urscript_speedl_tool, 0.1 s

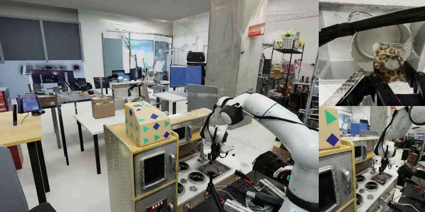R 407 783 1251, -14 99 6, -79 -7 -61, 42. Camera 853, 0 26 97, 100 0 0

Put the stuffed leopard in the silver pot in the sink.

speedl(in_tool([0.018, -0.012, 0.124, 0.00, 0.00, 0.00]), a=5)
rq_move(249)
